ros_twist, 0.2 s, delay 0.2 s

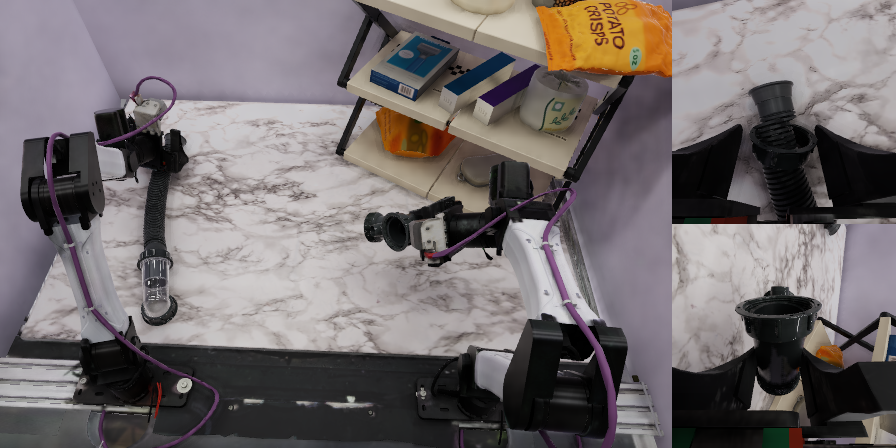R 254 -193 171, 29 82 -48, 69 17 70, 49. L 552 375 32, 84 -23 -48, -26 -97 0, 85. Camera -261 -67 871, 59 2 -81, 4 -100 0

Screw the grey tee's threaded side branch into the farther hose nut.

right_twist: {linear: {x: 0.000, y: 0.000, z: 0.000}, angular: {x: 0.00, y: 0.00, z: 0.00}}
right_gripper: {position: 0.008}
left_twist: {linear: {x: 0.003, y: -0.001, z: 0.000}, angular: {x: 0.00, y: 0.00, z: 0.00}}
left_gripper: {position: 0.085}
